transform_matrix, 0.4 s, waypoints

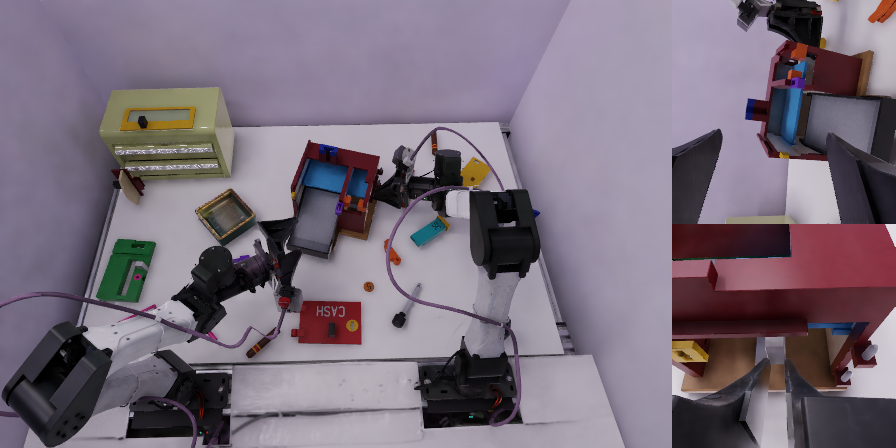R 456 -144 75, 30 93 -22, 95 -30 -1, 13. L 264 53 189, 46 -88 -9, -30 -6 -95, 86. Camera -156 -6 958, 51 -3 -86, -4 -100 1
right matrix: 0.072 0.953 0.296 0.456 0.208 -0.304 0.930 -0.144 0.976 -0.006 -0.220 0.075; gripper: 0.013
left matrix: -0.835 -0.302 0.461 0.264 -0.467 -0.057 -0.883 0.053 0.293 -0.952 -0.093 0.189; gripper: 0.086

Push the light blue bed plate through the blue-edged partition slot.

right matrix: 0.068 0.955 0.287 0.461 0.210 -0.295 0.932 -0.137 0.975 -0.003 -0.221 0.076; gripper: 0.000
left matrix: -0.835 -0.300 0.461 0.264 -0.466 -0.058 -0.883 0.053 0.292 -0.952 -0.091 0.190; gripper: 0.087
